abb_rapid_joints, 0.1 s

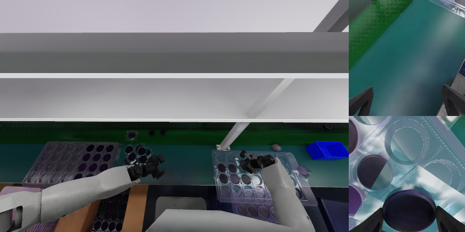R joints 12 -20 -11 77 43 -18 62, 385 -439 80, 17 19 -97, 75 -67 0, 63. L joints 20 61 -80 -105 40 7 -4, 350 143 194, 41 -59 -70, -82 -58 0, 84. Torso joints -30. Base. Camera 164 59 1012, 56 2 -83, 2 -100 -1
T_ROB_R: MoveAbsJ [12.1,-19.8,-11.2,76.7,43.1,-17.8,61.9], vmax, fine, tool0;
T_ROB_R: g_MoveTo 62.5;
T_ROB_L: MoveAbsJ [20.0,60.8,-79.7,-105.1,40.5,7.2,-4.1], vmax, fine, tool0;
T_ROB_L: g_MoveTo 83.6;
Set_torso [-30.0];
Set_base [0.0,0.0,0.0];

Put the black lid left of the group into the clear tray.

T_ROB_R: MoveAbsJ [12.0,-20.5,-13.6,74.3,41.1,-16.1,61.9], vmax, fine, tool0;
T_ROB_R: g_MoveTo 49.6;
T_ROB_L: g_MoveTo 84.3;
